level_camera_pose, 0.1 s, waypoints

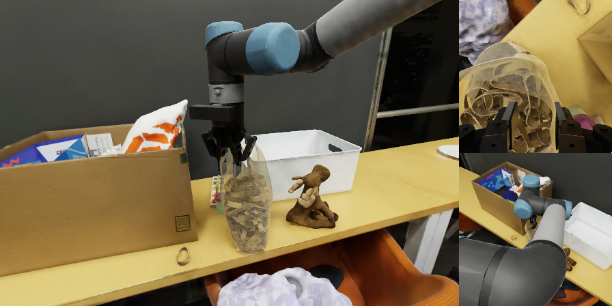R -9 217 498, 0 100 0, -89 -1 45, 28. Camera 420, -1 34 94, 100 4 0
R498554375500600500411499545028

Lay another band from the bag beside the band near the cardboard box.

R498555375500600500411500545027
